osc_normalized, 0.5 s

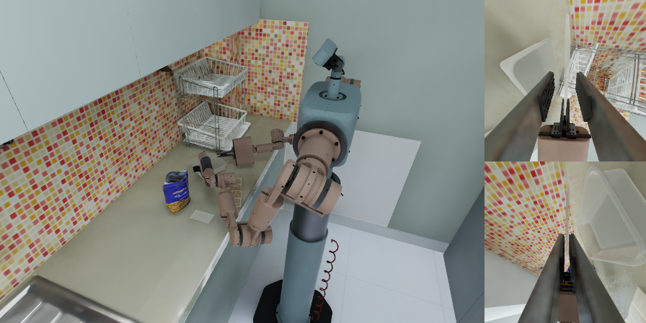R 541 -183 92, 89 44 -13, -24 22 -95, 5. L 577 -72 104, 57 -75 -34, 29 -21 94, 27. Camera -70 995 951, 31 -76 -56, -93 -38 0

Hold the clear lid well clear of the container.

[-0.019, 0.010, 0.009, 0.000, 0.000, 0.000, 1.00, 0.016, 0.005, -0.014, 0.000, 0.000, 0.000, 0.37]
